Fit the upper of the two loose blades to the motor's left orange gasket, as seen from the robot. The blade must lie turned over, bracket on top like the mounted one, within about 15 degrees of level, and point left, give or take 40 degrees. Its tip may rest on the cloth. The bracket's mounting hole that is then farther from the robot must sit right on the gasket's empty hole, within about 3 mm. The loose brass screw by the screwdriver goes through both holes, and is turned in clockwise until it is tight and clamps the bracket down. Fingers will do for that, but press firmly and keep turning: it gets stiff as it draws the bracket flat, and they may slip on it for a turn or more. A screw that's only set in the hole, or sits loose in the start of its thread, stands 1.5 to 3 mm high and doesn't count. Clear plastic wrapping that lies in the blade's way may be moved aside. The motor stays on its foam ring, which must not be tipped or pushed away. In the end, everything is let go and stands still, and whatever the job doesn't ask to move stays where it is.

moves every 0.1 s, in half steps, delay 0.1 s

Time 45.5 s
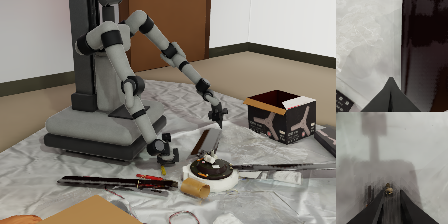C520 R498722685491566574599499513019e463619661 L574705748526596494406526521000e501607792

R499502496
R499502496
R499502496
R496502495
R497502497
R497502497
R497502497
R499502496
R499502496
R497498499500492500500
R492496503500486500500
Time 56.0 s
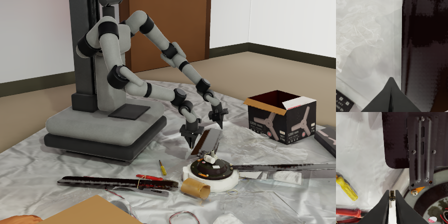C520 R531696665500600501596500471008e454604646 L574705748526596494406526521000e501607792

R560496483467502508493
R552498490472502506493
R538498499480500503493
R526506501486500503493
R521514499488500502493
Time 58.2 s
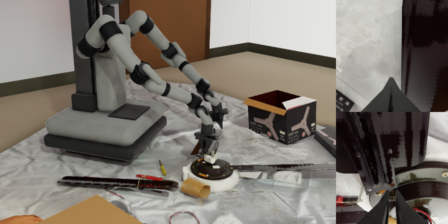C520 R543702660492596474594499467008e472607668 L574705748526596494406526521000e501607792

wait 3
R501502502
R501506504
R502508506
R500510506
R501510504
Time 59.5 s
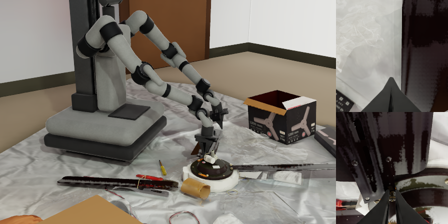C520 R543705661492596474594499466008e473608671 L574705748526596494406526521000e501607792

R501506502
R501506502
R501506502
R501506502
R501506502
R501506502
R499504503
R499504503
R499502504
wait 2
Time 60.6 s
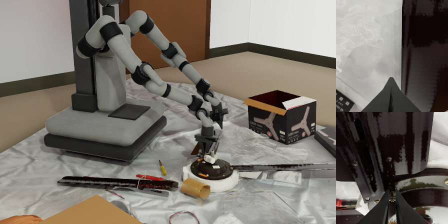C520 R543705661492596474594499467008e473608671 L574705748526596494406526521000e501607792

hold
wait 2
R499498503
R497496503
R498498505
hold
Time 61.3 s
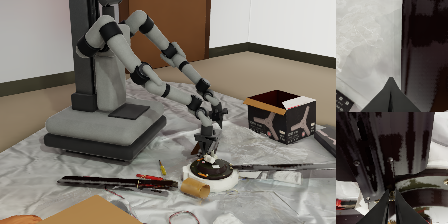C520 R543704661493596474595498467008e472608670 L574705748526596494406526521000e501607792

R498502501
R500506500
R500506500
R498504501
hold
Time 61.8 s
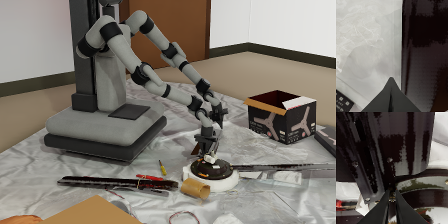C520 R543705661492596474594498466008e473608671 L574705748526596494406526521000e501607791

R498502501
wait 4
R498502501501500502514 L509514495
R498502501501500502509 L515530488
R498496501500500500512 L513540483
R498492501500500500505 L507542478
R502488499515498495505 L503534484
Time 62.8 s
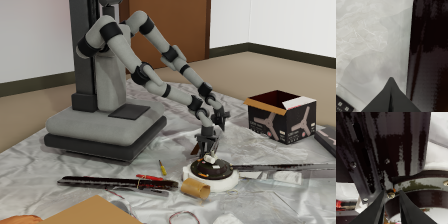C520 R544705662493597475595498468020e471608668 L577712747526596494406526520000e501611785

R503486490529500492500 L503528490
R502488476532498489500 L502526493
R500492470530498489500 L501526496
R496498482521498493500 L498518494
R493504492508478499500 L499514496
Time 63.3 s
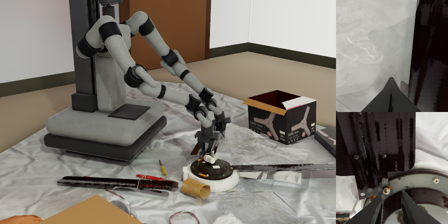C520 R545702660502600499595498470022e466608659 L577718746525597494406526520000e501615778

R496504501503462501500 L501512497
R499500496498460501500 L502514499
R499496492496468501500 L499512496
R498496488496452501500 L499506496
R496498489498432501500 L501502496
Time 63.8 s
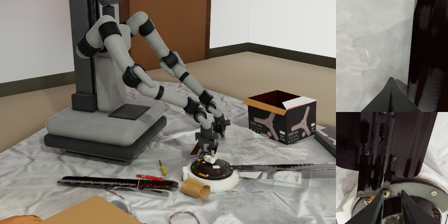C520 R545703662502600502600498507022e466606657 L577721746525597494406526521000e501616775

R498498488498426501500
R504494492497428499500
R506494506499458498500
R505498513502488499500
R500504506
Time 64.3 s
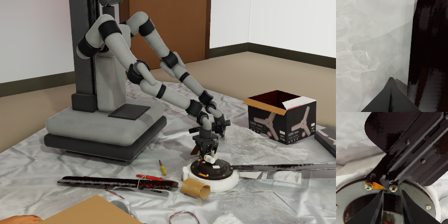C520 R543703660501600500586499551022e469604660 L577721746526596494406526521000e501616775

R498504501
R498504501
hold
hold
hold
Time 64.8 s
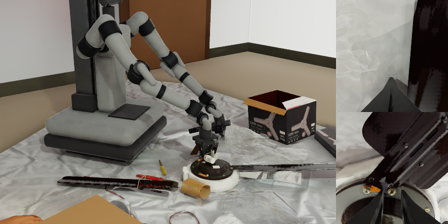C520 R543704661501600501586499551022e469604660 L577721746526596494406526521000e501616775

hold
R498500501500500500495
R496502501500500500495
R496506501
R496508499
R495510498
R497508497
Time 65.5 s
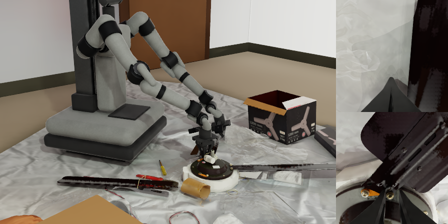C520 R543705661501600501586498551017e469605660 L577721746526596494406526521000e501616775

R496506495498502501483
R495504498498500501483
R497504499500500500493
R498504501500500500493
R497504499500500500493
